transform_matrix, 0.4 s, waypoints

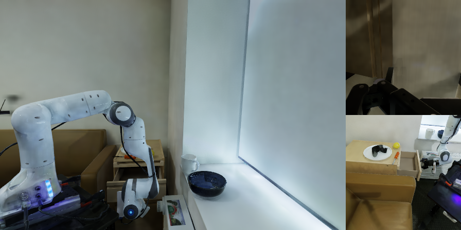R 497 -35 47, 69 64 -33, 23 23 94, 89. Camera -205 -846 709, 79 60 -13, 60 -80 1
matrix: -0.683 0.234 0.692 0.497 0.730 0.230 0.643 -0.035 -0.008 0.945 -0.328 0.047; gripper: 0.089

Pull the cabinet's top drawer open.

matrix: -0.695 0.295 0.656 0.468 0.719 0.283 0.634 -0.061 0.001 0.913 -0.409 0.021
